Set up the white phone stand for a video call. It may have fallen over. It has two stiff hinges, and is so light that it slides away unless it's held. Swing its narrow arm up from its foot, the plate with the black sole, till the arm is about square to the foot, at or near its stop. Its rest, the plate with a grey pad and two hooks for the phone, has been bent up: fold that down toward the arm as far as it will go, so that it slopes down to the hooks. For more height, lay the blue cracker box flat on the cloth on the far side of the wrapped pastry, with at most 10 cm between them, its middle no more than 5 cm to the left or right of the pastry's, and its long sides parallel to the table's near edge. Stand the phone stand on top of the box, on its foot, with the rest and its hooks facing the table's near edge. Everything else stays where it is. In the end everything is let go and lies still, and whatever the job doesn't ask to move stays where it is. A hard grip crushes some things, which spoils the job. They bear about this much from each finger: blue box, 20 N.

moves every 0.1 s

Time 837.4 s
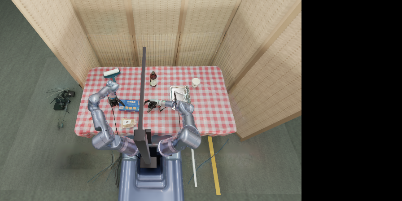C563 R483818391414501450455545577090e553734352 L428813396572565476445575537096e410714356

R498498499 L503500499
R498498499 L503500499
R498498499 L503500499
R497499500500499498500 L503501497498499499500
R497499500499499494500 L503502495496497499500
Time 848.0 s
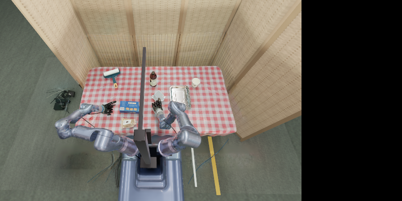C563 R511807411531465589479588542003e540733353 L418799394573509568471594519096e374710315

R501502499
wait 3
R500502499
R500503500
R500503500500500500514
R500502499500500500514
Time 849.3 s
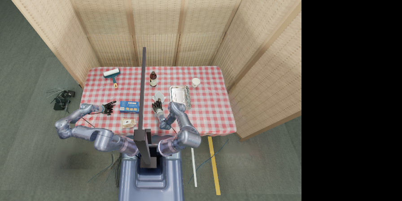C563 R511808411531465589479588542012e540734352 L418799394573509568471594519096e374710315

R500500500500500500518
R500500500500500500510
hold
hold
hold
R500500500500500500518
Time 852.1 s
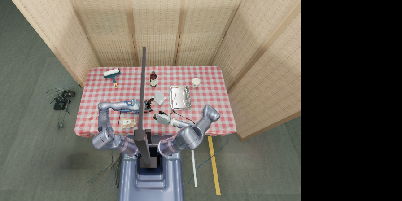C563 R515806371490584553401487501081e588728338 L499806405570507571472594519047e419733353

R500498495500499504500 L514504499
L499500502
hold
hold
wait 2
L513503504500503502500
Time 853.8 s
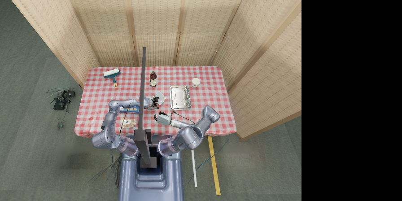C563 R515806370488584553401485501082e588729337 L512808411574509567470593520003e436733356

hold
L500491500
L500480500
L500469501
L500464501
L500477502
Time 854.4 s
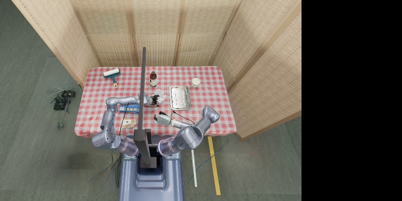C563 R515806370488584553401485501082e588729337 L512798411574510567470593520003e433728358

L500492502
hold
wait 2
L487495495500505500500
L473491491500509500500
L466492494500508500500
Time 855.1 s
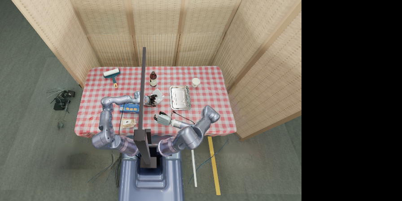C563 R515806370488584553401485501082e588729337 L506794408580509560471593524003e424725357

L466493493500508499500
L466491491499510499500
L467492493499508500500
L468491494500508499500
L467492491500510499500
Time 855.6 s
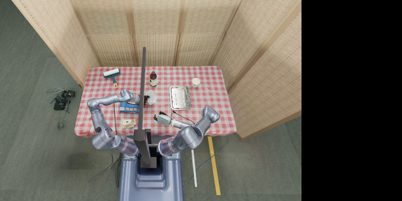C563 R515806370488584553401485501082e588729337 L490790403590510542477593529003e406721352

L467494494499507499500
R488501503 L468496493499507499500
R476502507 L467496491500509499500
R473501507 L468497493500507499500
R474502507 L468499494499506499500
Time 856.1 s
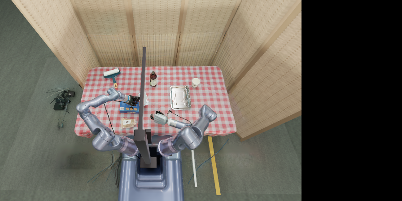C563 R507807372488584553401485501082e584731340 L474788398596509525483593533003e393718344

R472502507 L466501492499508499500
R473502507 L467502493499506500500
R473502507 L468503492499506499500
R472503508 L467503491499509499500
R474502507e488509503 L467504493499506500500
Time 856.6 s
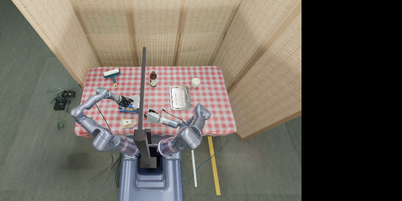C563 R494808376488584553401485501082e577735343 L458789394599510508488593535002e387719338

R472502507e487509502 L470505492499507499500
R468503508 L468507490499510499500
R474502506 L476506493498506499500
R474502506 L488506496499503499500
R470503508 L495508497
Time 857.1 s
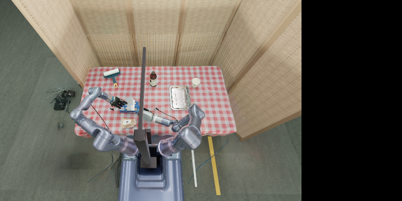C563 R482809380488584553401485501082e570738344 L446792390599509495493593537002e386721335

R475502505 L496507498
R482504508 L498509499499501500500
R486507513 L500510500
R487506511 L502509499500501499500
R488504508 L501505499
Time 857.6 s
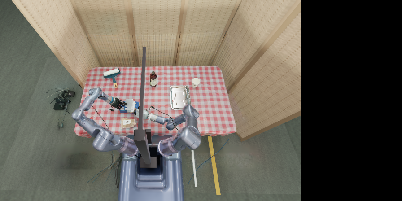C563 R473812385488584553401485501082e562741346 L445796390599509493494593536002e387724336

R490503507
R492503506
R493503504
R494502503
R495501503
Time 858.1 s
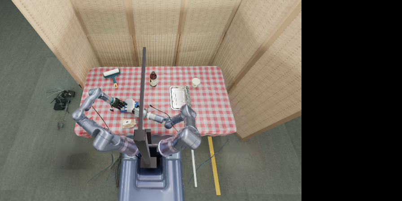C563 R469813388488584553401485501082e557742346 L445796390599509493495593536002e387724336

R494502504
R494502504
R495501502
R497500500
hold
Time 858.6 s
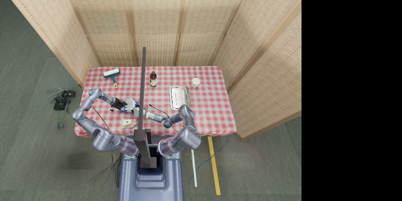C563 R468814389488584553401485501082e555743346 L445796390599508493495593536002e387724336

hold
hold
hold
R499502500
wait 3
R500506500
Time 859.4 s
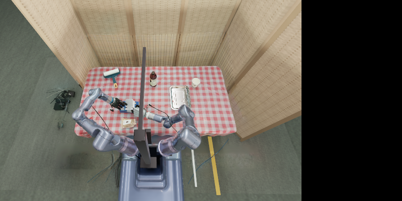C563 R467814389488584553401485501082e555743346 L445797390599508493495593536002e387724336

R500508500
R500507499
R501505498
R501505498
R501505498
R501505498
R501505498
R501505498
R501505498
R501504498
R501503498
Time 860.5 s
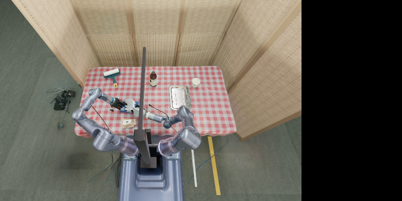C563 R467815390487583554401484501082e554745345 L445797390599508493495593536002e387724336

R501503498
R502503498
R501503498
R501503499
R501504499
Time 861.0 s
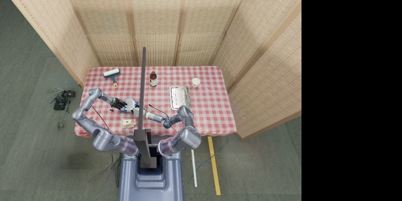C563 R467815390487584553401484501082e554744345 L445797390599508493495593536002e387724335

R501504498 L500499504502500500500
R501503498 L500498507505500500500
R501503498 L500497510507500500500
R501503498 L500497512507500500500
R501503499 L500498512507500500500
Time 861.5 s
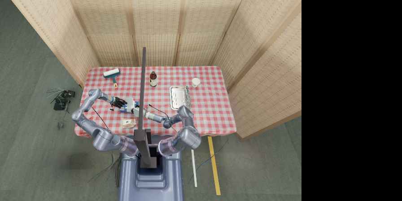C563 R467815390487584553401484501082e554744345 L445796393599509494495590544002e387725334

R501503499 L500499512507500500500
R501503499 L500499511507500500500
R501504499 L501500511507500500500
R501504498 L501500511507500500500
R501503498 L501501511507500500500
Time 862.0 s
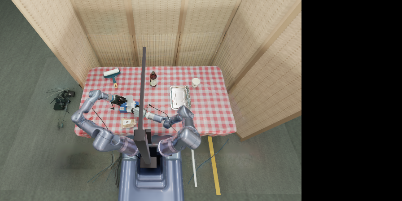C563 R467815390487584553401484501082e554744345 L445796398599510495494584554002e386726333

R501503498 L501501509506500500500
R502503498 L500501508505500499500
R501503499 L500501507504500499500
R502504499 L501501507504499500500
R502503499 L501501507504499500500
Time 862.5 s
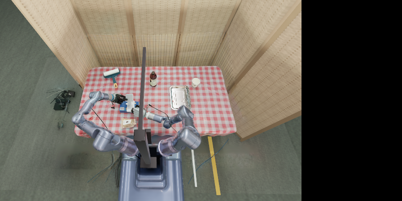C563 R467815390487584553401484501082e554744345 L445797402599510496494579561002e386728332

R501503499 L501501507505500500500
R502504499 L501501505
R502503499
R501503499
R501503499
R501503499
R501503499
R501503499
R501503499
R501503499 L501499500500500499514
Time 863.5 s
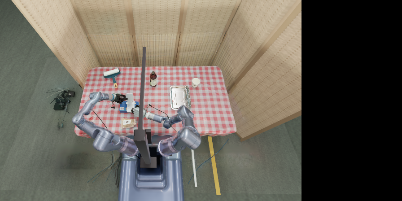C563 R467815390487584553401484501082e554744345 L445797403599511496494577563003e386729331

R501503499 L501499500500500499512
R502503499 L501499500500500499505
R502503499
R501503499
R501503499
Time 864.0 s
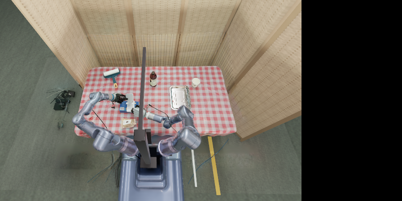C563 R467815390487584553401484501082e554744345 L445797403599510496495577563007e387730331

R501503499 L500500500500500500515
R501503499 L500500500500500500515
R501503499 L500500500500500500509
R501503499
R501503499
R501503499
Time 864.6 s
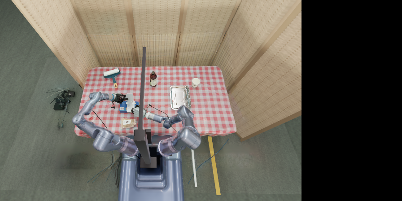C563 R467815390487584553401484501083e554744345 L446797404599510496495577563018e387730331

R501503499 L500500500500500500515
R501503499 L500500500500500500515
R501503499 L500500500500500500509
R501503499
R501503499
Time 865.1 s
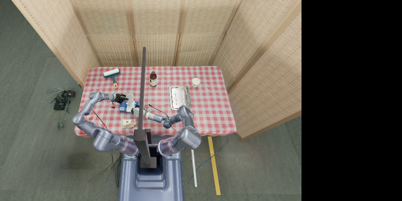C563 R467815390487584553401484501083e554744345 L446797404599510496495577563031e386730331

R501503499
R501503499
R501498499 L485500500
R501492499 L471500500
R509489492 L464499499499498500513
R517485487 L465497496499499500513
R519489489 L471497495500499500508
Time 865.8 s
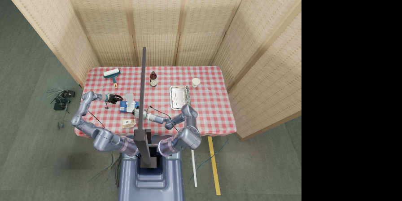C563 R470812384488584552401486500083e560741346 L431797402599510495495577563040e385729329

R522488489 L471497494500499499517
R525485487 L468497492500500500516
R525485487 L468497493499498500509
R515490495 L482497497
R513492497 L495498500
